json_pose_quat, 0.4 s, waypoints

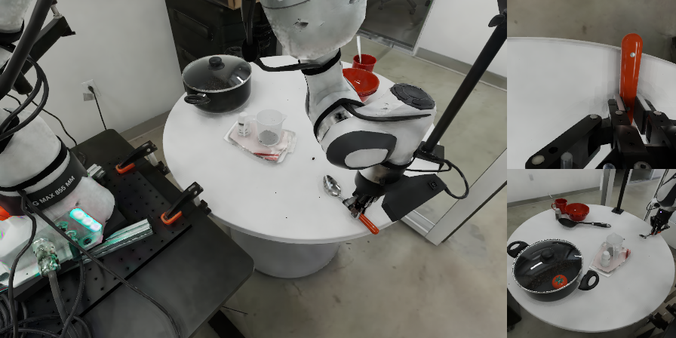R 475 -386 13, 0 0 -100, -96 27 0, 14. Camera 49 -466 604, 45 48 -76, 69 -72 -4
{"arm": {"position": [0.475, -0.386, 0.013], "rotation": [0.000, 0.604, -0.797, 0.000], "gripper": 0.014}}

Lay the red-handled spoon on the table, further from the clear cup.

{"arm": {"position": [0.474, -0.385, 0.052], "rotation": [0.001, 0.605, -0.796, 0.000], "gripper": 0.000}}
